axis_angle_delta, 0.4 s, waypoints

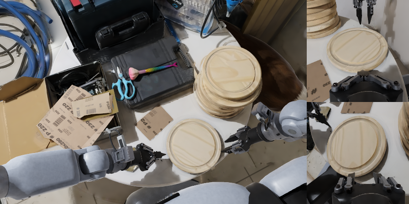R 165 -296 44, 12 49 -86, 54 -77 -36, 46. L 237 -84 31, -18 -74 -65, -97 24 0, 0. Camera 129 13 1021, 29 -15 -94, -44 -90 0

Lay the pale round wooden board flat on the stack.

right position: 0.3 0.7 -1.7; gripper: 4.5
left position: -0.3 -0.8 -1.8; rotation: -0.34 0.92 0.21 0.2
